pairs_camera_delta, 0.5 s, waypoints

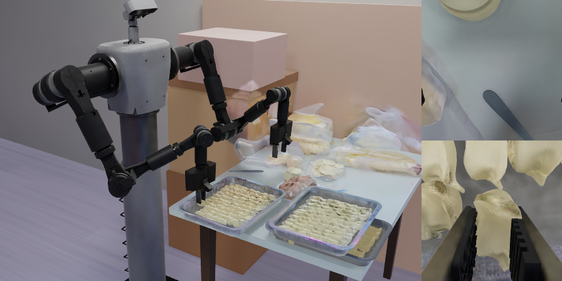R -40 235 1863, -1 94 34, -64 26 -73, 17. L 316 54 2156, -3 94 35, -58 27 -77, 80. Camera 912, 0 -94 -34

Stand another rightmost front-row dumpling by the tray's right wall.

R: position x=+2 y=-26 z=-10 rotation rx=+0.4 ry=+0.5 rz=-0.3 grip=-3 | L: position x=+0 y=+0 z=+0 rotation rx=+0.0 ry=+0.0 rz=+0.1
